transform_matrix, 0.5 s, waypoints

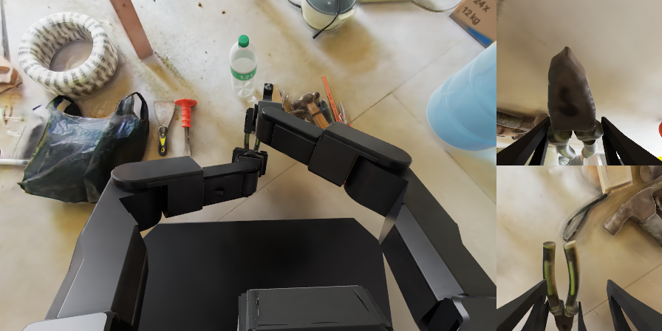R 476 -38 129, 15 1 -99, -13 -99 -3, 63. L 400 0 72, 43 -8 -90, 18 98 -1, 51. Camera 156 42 951, 24 -4 -97, -4 -100 3
right matrix: 0.979 -0.134 0.155 0.476 -0.137 -0.990 0.013 -0.038 0.152 -0.034 -0.988 0.129; gripper: 0.063
left matrix: -0.883 0.179 0.434 0.400 0.158 0.984 -0.084 0.000 -0.442 -0.006 -0.897 0.072; gripper: 0.051

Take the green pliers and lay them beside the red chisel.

right matrix: 0.885 0.151 0.440 0.474 0.117 -0.988 0.104 -0.164 0.451 -0.041 -0.892 0.118; gripper: 0.054
left matrix: -0.931 0.042 0.361 0.489 0.039 0.999 -0.016 0.109 -0.362 -0.001 -0.932 0.069; gripper: 0.011
